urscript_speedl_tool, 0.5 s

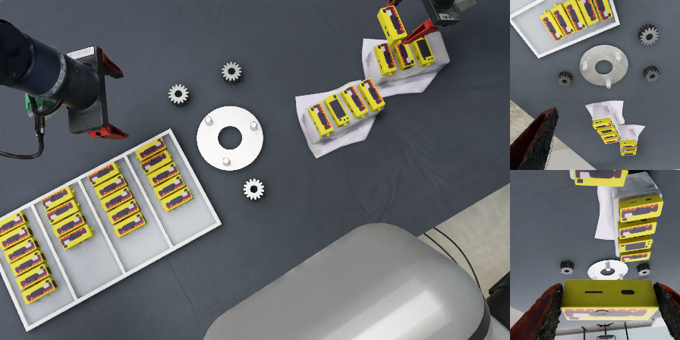R 237 691 373, -42 89 -19, 31 -6 -95, 60. L -195 632 211, 29 95 6, -13 -2 99, 87. Camera 919, 0 98 18, 100 0 0

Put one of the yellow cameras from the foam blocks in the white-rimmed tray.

speedl(in_tool([-0.136, -0.006, -0.023, -0.07, -0.04, -0.06]), a=5) # right
rq_move(118) # right
speedl(in_tool([-0.084, 0.087, -0.044, -0.12, -0.12, -0.63]), a=5) # left
rq_move(0) # left
